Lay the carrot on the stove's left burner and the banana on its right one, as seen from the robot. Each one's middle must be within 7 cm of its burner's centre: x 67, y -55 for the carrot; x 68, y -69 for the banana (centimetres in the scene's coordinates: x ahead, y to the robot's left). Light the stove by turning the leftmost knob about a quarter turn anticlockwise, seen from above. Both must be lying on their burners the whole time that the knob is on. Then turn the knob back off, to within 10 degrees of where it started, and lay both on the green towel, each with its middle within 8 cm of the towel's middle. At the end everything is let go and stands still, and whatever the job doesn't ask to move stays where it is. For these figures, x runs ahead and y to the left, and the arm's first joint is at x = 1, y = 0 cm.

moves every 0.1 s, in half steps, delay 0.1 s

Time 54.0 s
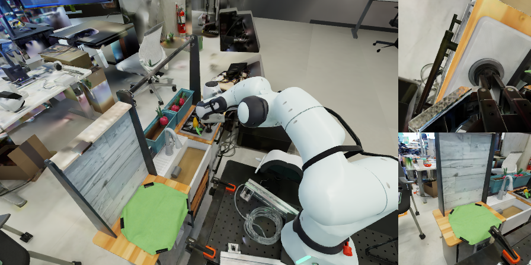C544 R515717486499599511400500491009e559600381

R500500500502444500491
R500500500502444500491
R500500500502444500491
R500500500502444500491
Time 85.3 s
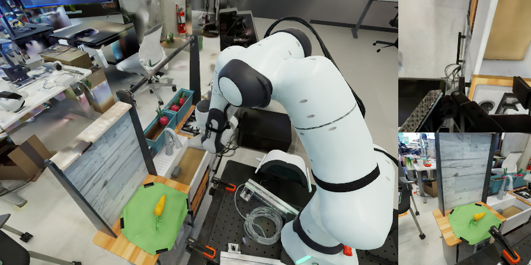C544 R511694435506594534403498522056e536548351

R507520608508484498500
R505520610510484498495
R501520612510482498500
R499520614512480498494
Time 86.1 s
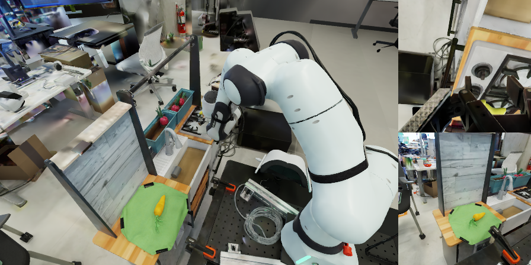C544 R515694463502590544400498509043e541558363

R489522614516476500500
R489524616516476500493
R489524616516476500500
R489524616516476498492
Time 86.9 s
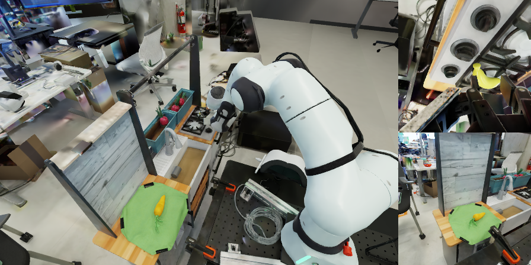C544 R516694492494583556400499490029e550574375

R488538580508488500500
R488540574506492498500e525604521
R486538570504492496500
R487534554502494498500
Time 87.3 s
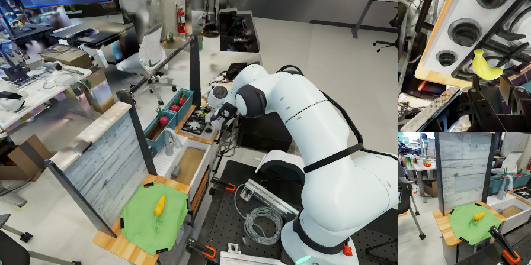C544 R515696502490580559401499485028e555584379

R487534548
R491534542
R493534540
R493534536
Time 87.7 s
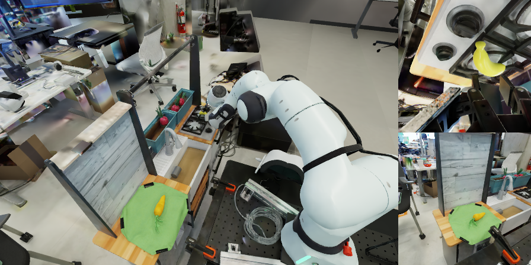C544 R514698508490580559401500483028e557591381

R493534532
R493532528
R495532526
R495532524
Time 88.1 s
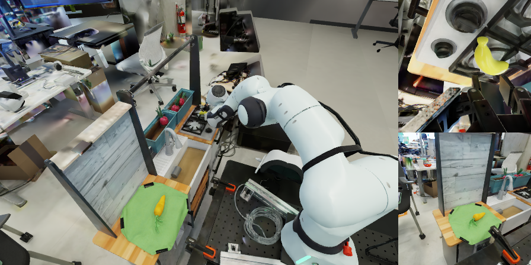C544 R514699511490580560401500483028e559598381

R496528518
R496526512
R496524508
R496522504
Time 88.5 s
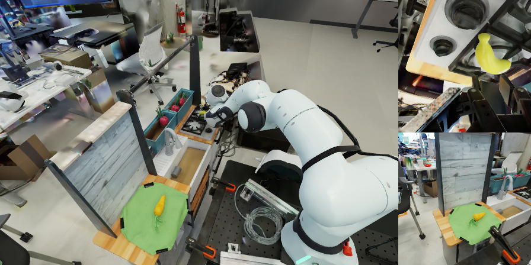C544 R514700514490579560401500483028e559602381

R496522502
R498522500
R498516502
R498506504
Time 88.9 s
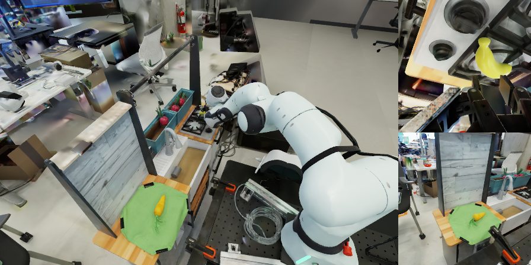C544 R514703513490580559401500483028e559605380

R498498506
R498494506
R498494504
hold
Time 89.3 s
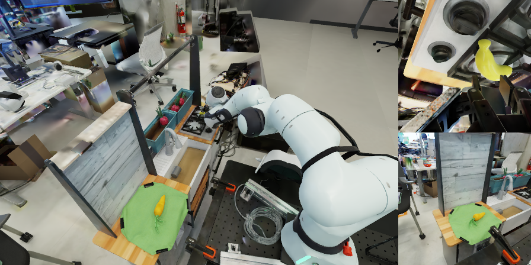C544 R513703514489580559401499483028e560608380

hold
hold
R500502496
hold
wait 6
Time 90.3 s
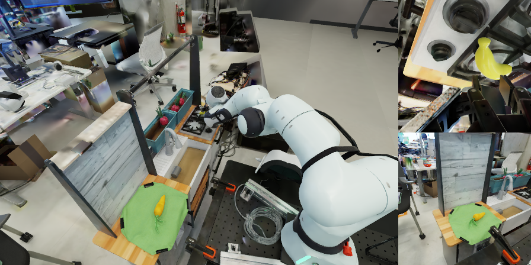C544 R513703514489580559401499483028e560608380

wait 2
R500496500
R500496500
R502504496502498500500
R504512492
R506520488502496500500
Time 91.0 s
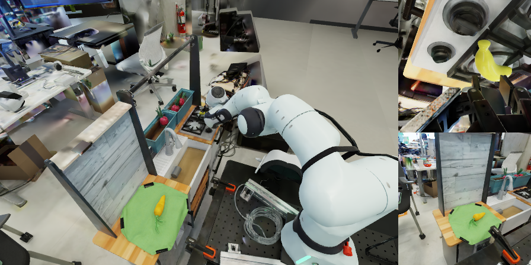C544 R513704514489580559401499483028e560608380

R510526486502494498500
R512528486502494498500
R512528488502494498500
R512520494502494498500
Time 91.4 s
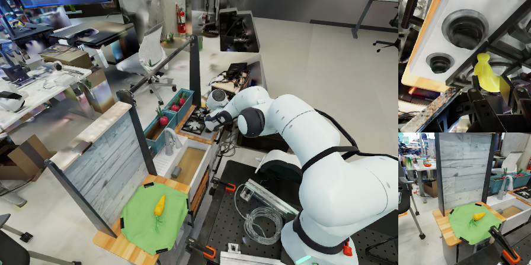C544 R513708511488581558402499481028e560608380

R510518498502496498500
R510516498
R508516500
R508518500504496500500
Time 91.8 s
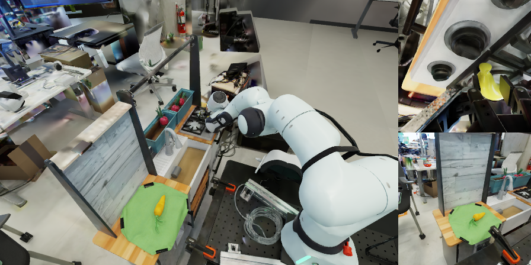C544 R514710510488581557402499481028e560608380

R508518500506496500500
R508516500506496500500
R508516502504496498500
R506512502
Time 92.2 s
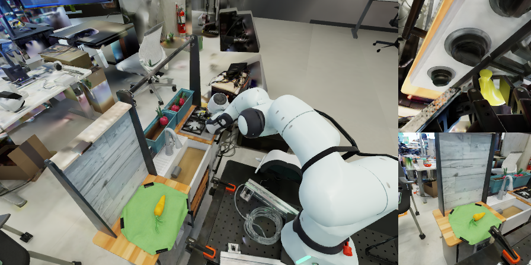C544 R515712509487581557402499480028e560608380

R506510504
R504506506
R504506506
R504506506
R504506506
R504504506
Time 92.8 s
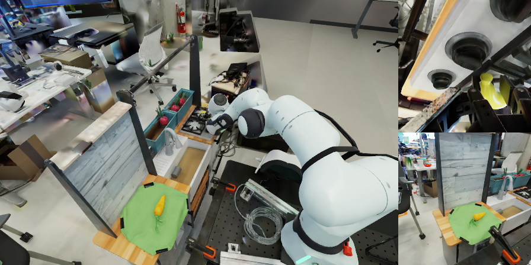C544 R515713508487581557402499480028e560609380

R504502508
R502500508
R500498508
R498498504
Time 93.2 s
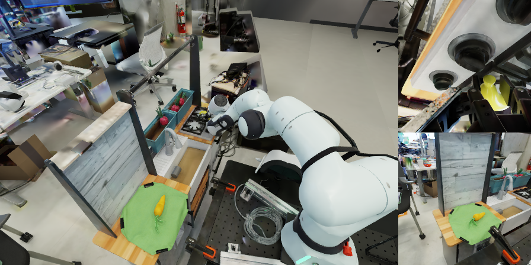C544 R516713509487581558402500479028e561610380

hold
hold
hold
hold
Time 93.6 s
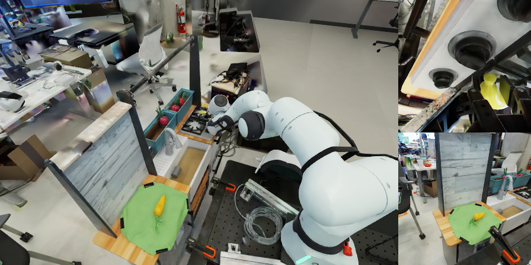C544 R515713509487580558402500478028e561611380

R500500498500502500472
R500500498500502500472
R500500498500502500474
R498500498500502502484
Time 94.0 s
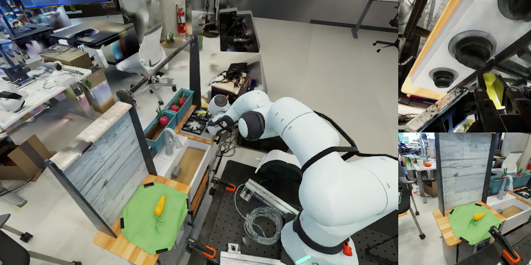C544 R515713509487580559402500478014e561611380

R498502498500502502487
R500502498500502502487
R500502498500502500487
hold
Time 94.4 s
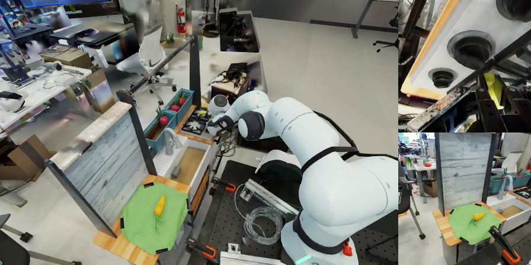C544 R515713509487580559402500479012e561611380

hold
hold
hold
hold
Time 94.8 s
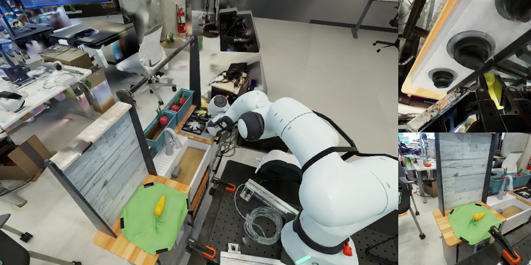C544 R515713509488580559402500479012e560610380

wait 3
R502494498
R502488498
R502460498
R502432496
R502410484496502500490
R503398468494504500490
R502412438488508498490
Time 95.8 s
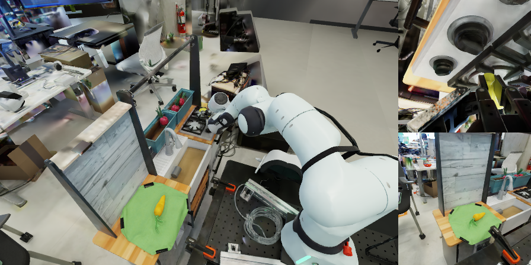C544 R515706510487579560402499480012e559604380

R504430412484512498490
R503456390482514498490
R503472378482516498490
R505484372480518499490
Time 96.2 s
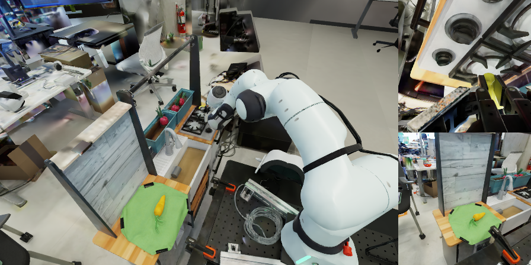C544 R514698503490581558401499485012e555587379

R507488372480518499490
R505488374482520500490
R503486378482520500490
R501486378482520502490
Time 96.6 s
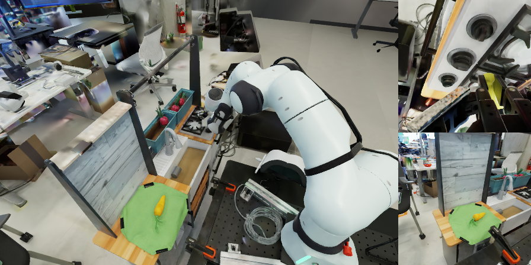C544 R514698487496585552400499494012e548575374

R499486378482520502490
R499486380482520502490
R499486380484520500490
R495486380484518500490
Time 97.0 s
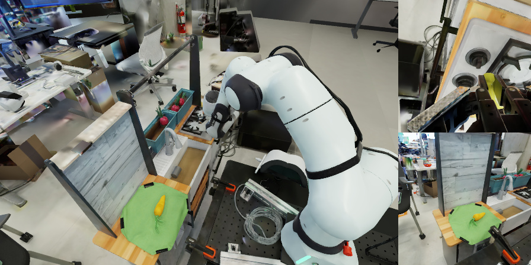C544 R514698473500589546400498504012e543566368

R493486380484518498490
R489488380484516500490
R489488382484516498490
R489488384486514498490
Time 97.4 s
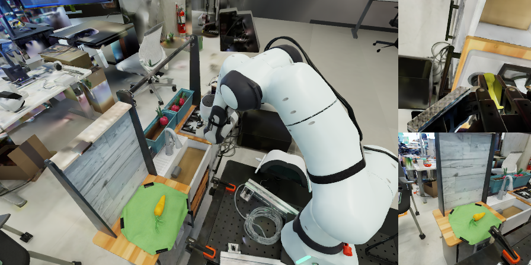C544 R512699458502591541401497512012e538559362

R487486384486514498490
R483486384486512498490
R481486386488512498490
R479486388488510498490
